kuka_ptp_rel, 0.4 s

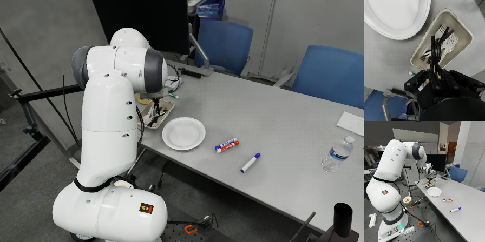R joints 20 38 10 -103 -8 154 -2, 619 360 111, 19 15 -97, -60 80 1, 19. Camera -69 -267 866, 58 40 -71, 50 -86 -8

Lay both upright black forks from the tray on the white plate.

PTP_REL {A1 0.01, A2 -0.13, A3 -0.05, A4 -0.15, A5 0.09, A6 0.02, A7 -0.10}
GRIP(0.0)
